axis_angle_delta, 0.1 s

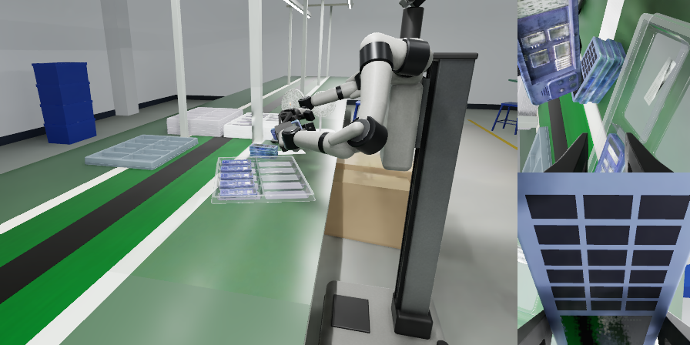R 421 -188 160, 22 89 -39, 37 29 88, 55. L 390 -67 148, 23 -90 -37, -40 26 -88, 20. Camera 130 1278 477, 25 -91 -32, -96 -26 0

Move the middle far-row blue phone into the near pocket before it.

right position: 1.8 -2.7 0.5; rotation: -0.97 -0.22 0.10 10.2; gripper: 1.4
left position: 1.9 1.9 -0.6; rotation: 1.00 -0.04 -0.05 10.3; gripper: 2.0
